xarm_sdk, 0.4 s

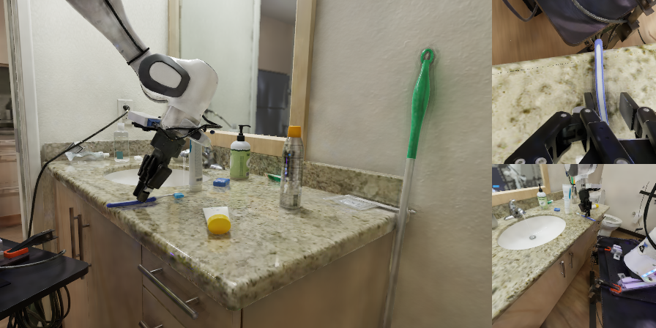R 293 -329 24, -35 32 -88, 56 82 8, 29. Camera -280 -836 224, 91 38 -16, 39 -92 4
arm.set_servo_cartesian([292.7, -328.7, 23.6, 174.9, -27.8, 148.2])
arm.set_gripper_position(293)

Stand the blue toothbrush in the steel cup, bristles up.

arm.set_servo_cartesian([293.3, -331.4, 19.0, 174.1, -27.8, 149.0])
arm.set_gripper_position(290)
